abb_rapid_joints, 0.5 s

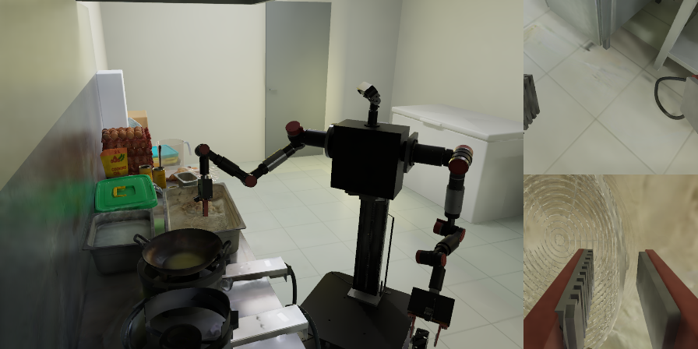R joints 145 -60 -56 -68 10 123 3, 511 -590 116, 29 21 -93, -59 -73 -35, 21. L joints -80 -89 104 -102 17 45 -21, 553 391 -92, 75 1 -66, 2 -100 0, 70. Torso joints 573. Base. Head -56 41. Camera 1764 487 901, -80 -49 -34, -53 85 0
T_ROB_R: MoveAbsJ [144.7,-59.9,-56.2,-67.9,10.0,122.5,2.6], vmax, fine, tool0;
T_ROB_R: g_MoveTo 20.6;
T_ROB_L: MoveAbsJ [-79.6,-88.7,104.0,-101.5,17.0,44.6,-21.4], vmax, fine, tool0;
T_ROB_L: g_MoveTo 70.0;
Set_torso [573.0];
Set_base [0.0,0.0,0.0];
Set_head [-56.4,40.9];

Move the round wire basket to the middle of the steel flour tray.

T_ROB_R: MoveAbsJ [143.6,-60.9,-56.0,-66.9,10.1,120.3,2.6], vmax, fine, tool0;
T_ROB_R: g_MoveTo 0.0;
Set_head [-56.2,40.9];
